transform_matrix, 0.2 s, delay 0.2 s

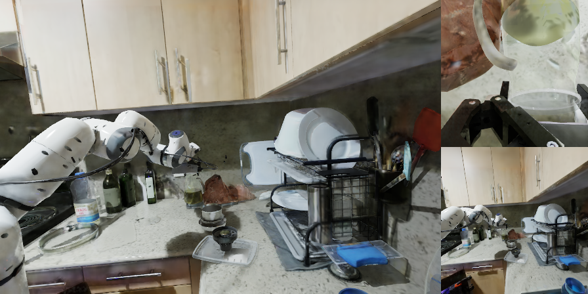R 803 390 186, 50 44 -75, -66 75 1, 73. Camera 83 -651 481, 68 73 -11, 72 -69 -7
matrix: -0.566 -0.657 0.498 0.803 -0.488 0.754 0.440 0.390 -0.664 0.006 -0.748 0.186; gripper: 0.073

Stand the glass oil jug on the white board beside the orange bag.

matrix: -0.566 -0.653 0.503 0.806 -0.480 0.757 0.443 0.388 -0.670 0.009 -0.742 0.182; gripper: 0.034
